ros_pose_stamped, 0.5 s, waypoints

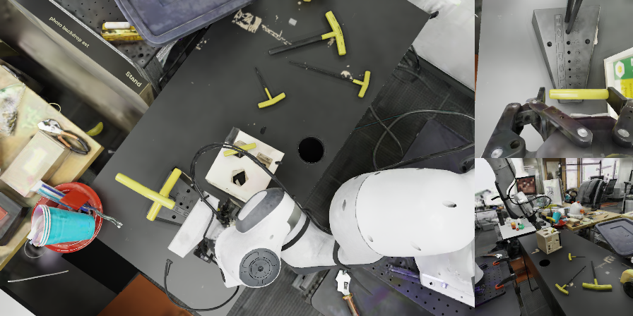R 520 265 99, 36 1 -93, 3 -100 0, 88. Camera 476 209 1111, 8 -11 -99, -83 -56 0
pose: {position: {x: 0.5201, y: 0.2647, z: 0.0990}, orientation: {x: -0.983, y: -0.016, z: -0.184, w: 0.004}}
gripper: {position: 0.0878}

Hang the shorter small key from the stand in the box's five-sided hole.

pose: {position: {x: 0.5211, y: 0.2615, z: 0.0990}, orientation: {x: -0.982, y: -0.015, z: -0.186, w: -0.006}}
gripper: {position: 0.0876}
